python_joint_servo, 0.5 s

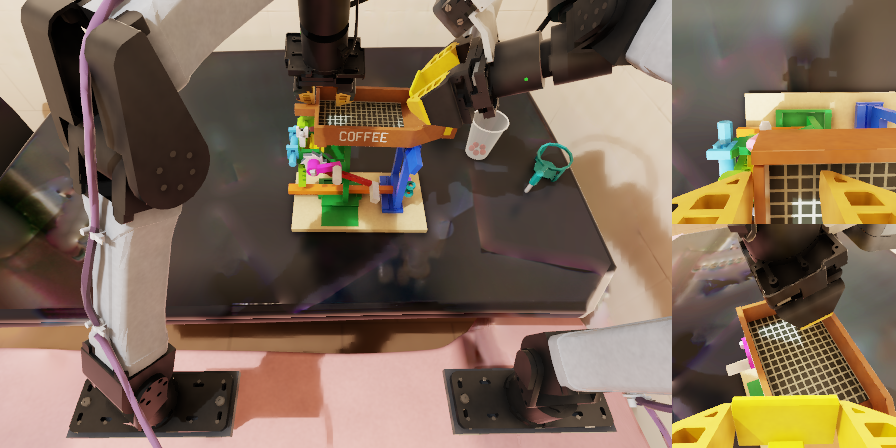R joints 3 78 71 -46 -53 -47, 312 -101 273, 32 81 -49, 93 -36 1, 47. L joints -34 121 128 -83 -10 -32, 385 21 211, 30 1 -96, -2 -100 -2, 29. Camera -81 11 547, 57 -1 -82, -1 -100 0
right.servo_j([0.054, 1.355, 1.241, -0.807, -0.917, -0.823])
right.gripper.move(0.047)
left.servo_j([-0.598, 2.106, 2.230, -1.452, -0.179, -0.557])
left.gripper.move(0.029)

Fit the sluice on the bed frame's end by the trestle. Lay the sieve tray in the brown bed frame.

right.gripper.move(0.001)
left.servo_j([-0.593, 2.113, 2.257, -1.515, -0.206, -0.550])
